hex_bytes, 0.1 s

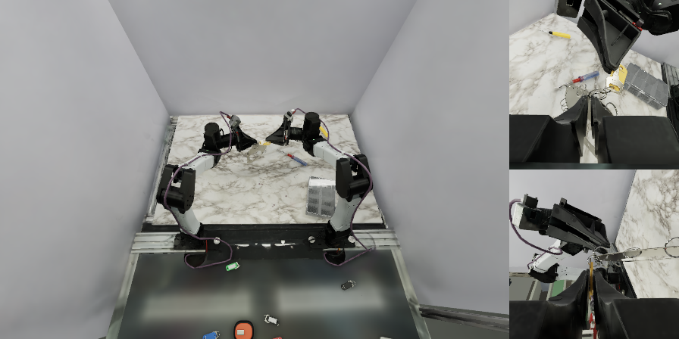R 67 708 566, -98 7 17, 10 98 15, 3. L 0 724 565, 95 2 32, 30 -31 -90, 3. Camera 952, 0 87 50, 100 0 0

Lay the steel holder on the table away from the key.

8068017FA800800800FFF800800800800800800FFF
